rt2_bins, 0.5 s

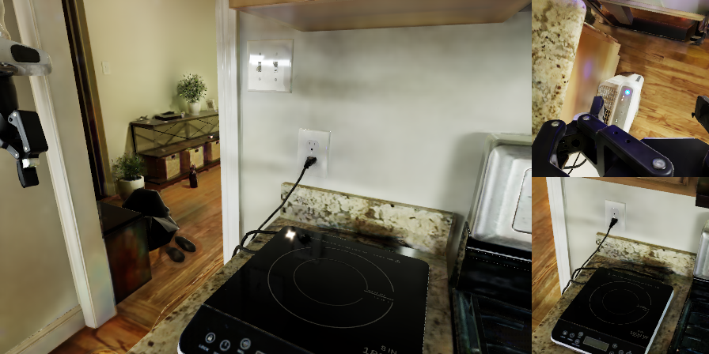R 293 68 219, -15 -22 -96, -22 96 -19, 84. Camera 60 -442 386, 87 37 -32, 39 -92 1

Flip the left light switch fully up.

0 173 138 131 144 103 127 0
